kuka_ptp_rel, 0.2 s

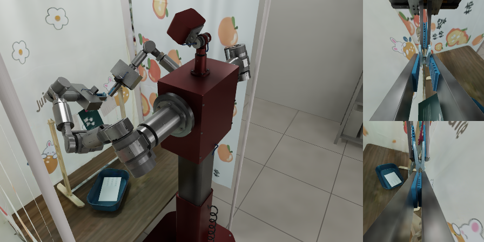R joints 161 -106 78 59 41 -90 122, 538 -46 459, 28 72 -64, 94 -6 34, 1. L joints -143 -94 119 -63 -70 70 74, 542 8 463, 11 -88 -47, -94 6 -35, 15. Camera -437 756 1142, 46 -68 -58, -83 -56 0

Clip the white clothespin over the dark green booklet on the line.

R: GRIP(0.0)
L: PTP_REL {A1 -0.07, A2 -0.05, A3 0.06, A4 -0.20, A5 0.12, A6 0.05, A7 -0.07}
L: GRIP(9.3)
